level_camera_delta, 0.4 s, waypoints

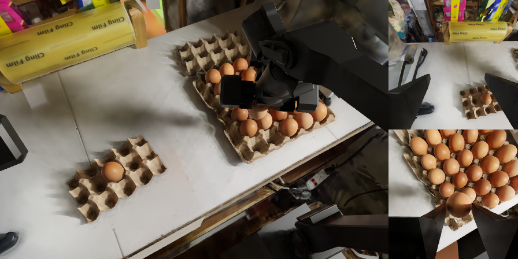R 149 469 325, 3 95 31, 100 -1 -8, 38. L -321 321 148, -33 65 69, 90 -1 44, 86. Camera 611, 1 87 49, 100 -1 0

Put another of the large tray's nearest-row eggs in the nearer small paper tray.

R353480519500443500495 L500500500
